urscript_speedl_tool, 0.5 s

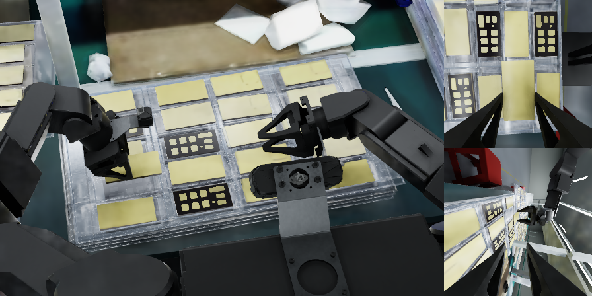R 78 1041 849, -95 26 -16, -26 -97 -4, 35. L -178 1098 841, 40 91 6, 18 -1 -98, 52. Camera 1170, 0 78 62, 100 0 0

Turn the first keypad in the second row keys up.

speedl(in_tool([0.000, 0.000, 0.000, 0.00, 0.00, 0.00]), a=5) # right
rq_move(163) # right
speedl(in_tool([0.101, 0.014, 0.024, 0.02, 0.17, -0.01]), a=5) # left
rq_move(136) # left
